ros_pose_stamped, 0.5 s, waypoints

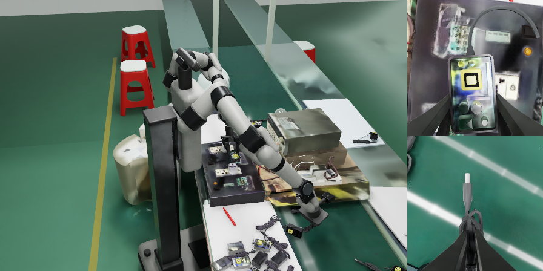R 404 -530 67, 38 8 -92, 23 -97 1, 8. L 235 -83 172, -9 -45 -89, -99 17 1, 42. Base. Camera -472 -1369 1277, 33 76 -56, 92 -39 0
right_pose: {position: {x: 0.4036, y: -0.5297, z: 0.0671}, orientation: {x: -0.974, y: -0.112, z: -0.198, w: 0.019}}
right_gripper: {position: 0.0079}
left_pose: {position: {x: 0.2352, y: -0.0828, z: 0.1721}, orientation: {x: 0.627, y: -0.742, z: 0.146, w: 0.185}}
left_gripper: {position: 0.0420}
base: {forward: 0.0000, left: 0.0000, turn_left: 0.000}

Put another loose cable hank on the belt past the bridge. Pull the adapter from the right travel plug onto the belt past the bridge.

right_pose: {position: {x: 0.4031, y: -0.5298, z: 0.0673}, orientation: {x: -0.974, y: -0.115, z: -0.196, w: 0.018}}
right_gripper: {position: 0.0000}
left_pose: {position: {x: 0.2680, y: -0.0316, z: 0.1821}, orientation: {x: 0.677, y: -0.702, z: 0.143, w: 0.171}}
left_gripper: {position: 0.0000}
